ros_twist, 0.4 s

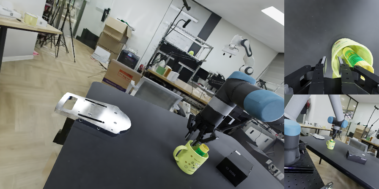R 525 240 100, 0 0 -100, -73 -68 0, 23. Camera 6 495 339, 94 2 -33, 18 -86 48

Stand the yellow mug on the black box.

twist: {linear: {x: -0.001, y: 0.000, z: 0.000}, angular: {x: 0.00, y: -0.02, z: 0.01}}
gripper: {position: 0.000}
